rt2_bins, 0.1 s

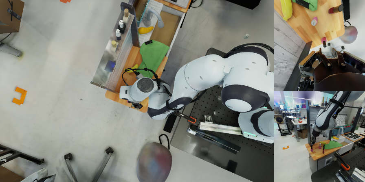R 619 183 107, 12 29 -95, -91 42 2, 46. Camera 584 162 1259, 2 -5 -100, -91 -42 0

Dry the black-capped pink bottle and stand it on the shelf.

0 127 128 122 128 128 128 118
